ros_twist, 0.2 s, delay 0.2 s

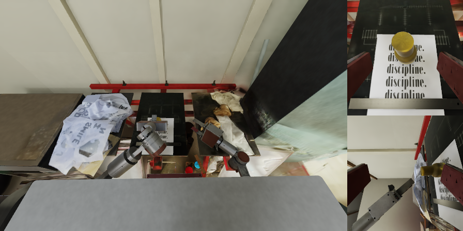R 433 -125 178, 67 74 -1, -1 0 -100, 84. L 466 111 158, 64 -2 -77, -2 -100 0, 75. Base. Head 0 54. Camera 64 4 795, 58 0 -81, -1 -100 -1

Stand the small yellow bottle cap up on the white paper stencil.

finished: true
